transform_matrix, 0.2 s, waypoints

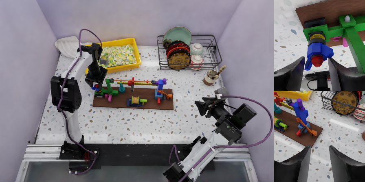R 194 -294 245, 88 42 -22, 44 -90 1, 36. L 350 237 110, -2 -1 -100, -26 -97 1, 47. Camera -159 8 966, 49 -1 -87, 0 -100 1
right matrix: 0.189 0.435 0.880 0.194 0.106 -0.900 0.422 -0.294 0.976 0.014 -0.216 0.245; gripper: 0.036
left matrix: 0.965 -0.260 -0.022 0.350 -0.261 -0.965 -0.009 0.237 -0.019 0.014 -1.000 0.110; gripper: 0.047

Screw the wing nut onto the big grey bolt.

right matrix: 0.189 0.437 0.879 0.194 0.106 -0.900 0.424 -0.294 0.976 0.013 -0.216 0.245
left matrix: 0.967 -0.255 -0.016 0.351 -0.256 -0.967 -0.010 0.237 -0.012 0.014 -1.000 0.114
